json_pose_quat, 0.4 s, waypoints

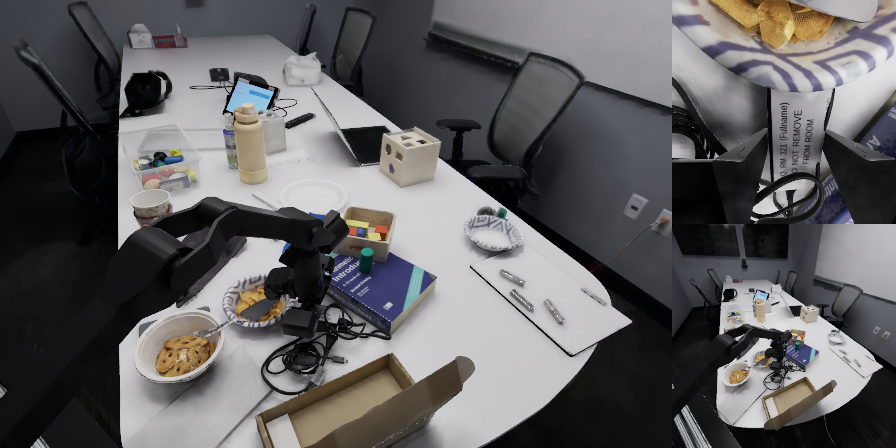R 525 -11 23, 12 -1 -99, 92 38 11, 43. Camera 106 -337 637, 68 45 -58, 57 -82 3
{"arm": {"position": [0.525, -0.011, 0.023], "rotation": [0.054, 0.556, 0.829, 0.030], "gripper": 0.043}}

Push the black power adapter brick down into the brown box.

{"arm": {"position": [0.522, -0.035, 0.043], "gripper": 0.000}}
